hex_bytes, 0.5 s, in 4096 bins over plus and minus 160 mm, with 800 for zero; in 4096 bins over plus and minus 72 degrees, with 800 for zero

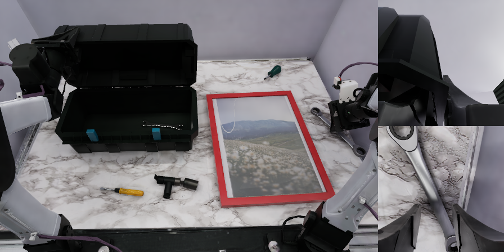R 517 676 500, 7 85 52, 98 -16 13, 42. L -324 390 611, -1 -16 99, 0 -99 -16, 17. Camera 707, 0 80 60, 100 1 0

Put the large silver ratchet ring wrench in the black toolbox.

7DE7E281E8047F47FE814800800800800800800DF0
